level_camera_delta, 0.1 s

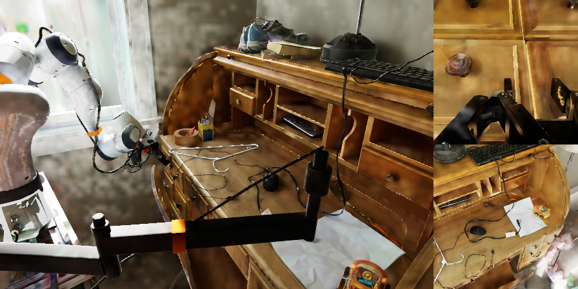R -228 662 1231, 52 82 25, -44 1 90, 50. Camera 751, 0 41 91, 100 0 0

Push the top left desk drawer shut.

R507503505501500498499
